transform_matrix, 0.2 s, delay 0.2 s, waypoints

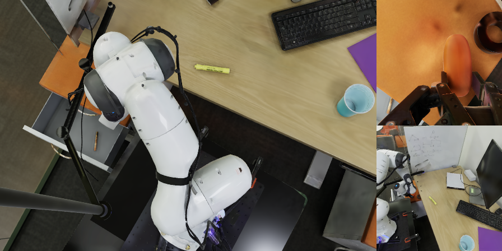R 437 -209 581, 23 -30 -92, -77 -64 2, 39. Camera -2 66 2156, 11 -19 -98, -87 -49 0
matrix: 0.600 -0.766 0.231 0.437 -0.703 -0.642 -0.304 -0.209 0.382 0.020 -0.924 0.581; gripper: 0.039

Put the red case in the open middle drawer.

matrix: 0.853 -0.507 0.124 0.404 -0.483 -0.856 -0.183 -0.144 0.199 0.096 -0.975 0.612; gripper: 0.000
